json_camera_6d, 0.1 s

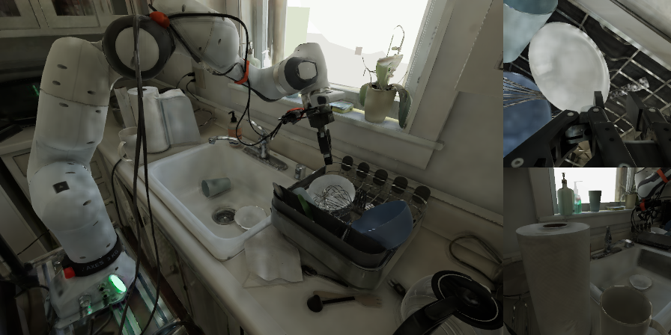R 243 -24 778, 24 95 18, 34 -26 91, 25. Camera 577, -1 -84 -54
{"arm": {"position": [0.243, -0.024, 0.778], "rotation": [-0.910, 0.158, 0.382, 0.336, -0.258, 0.906], "gripper": 0.025}}

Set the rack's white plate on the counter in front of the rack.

{"arm": {"position": [0.246, -0.013, 0.780], "rotation": [-0.912, 0.156, 0.379, 0.331, -0.265, 0.906], "gripper": 0.025}}
